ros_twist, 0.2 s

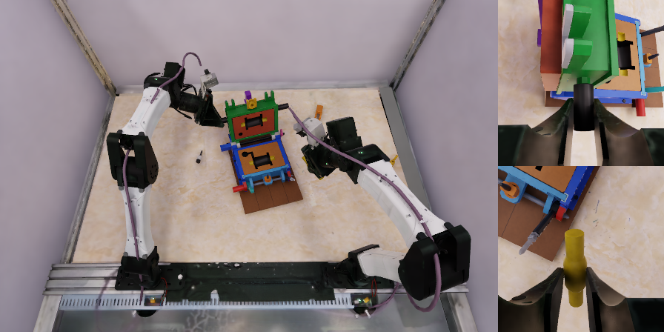R 289 -184 156, 51 40 -76, 66 -75 4, 22. L 460 97 157, 3 -90 -44, -89 -23 40, 19. Camera -159 -17 945, 49 3 -87, 0 -100 -3

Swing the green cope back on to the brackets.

right_twist: {linear: {x: 0.045, y: 0.093, z: -0.031}, angular: {x: -0.19, y: 0.08, z: 0.64}}
right_gripper: {position: 0.000}
left_twist: {linear: {x: 0.000, y: 0.000, z: 0.000}, angular: {x: 0.00, y: 0.00, z: 0.00}}
left_gripper: {position: 0.019}
